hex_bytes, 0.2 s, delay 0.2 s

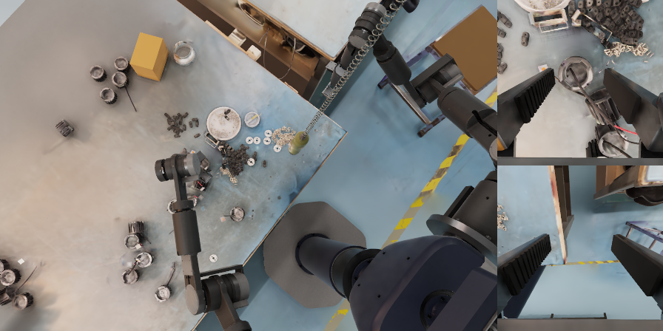R 303 1261 433, 5 100 -3, 66 -1 75, 74. L -142 1321 185, 19 97 18, 70 0 -71, 62. Camera 1376, 1 99 14, 100 -1 0

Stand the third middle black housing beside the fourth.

8008008008008008000117EC7FF859800800800265
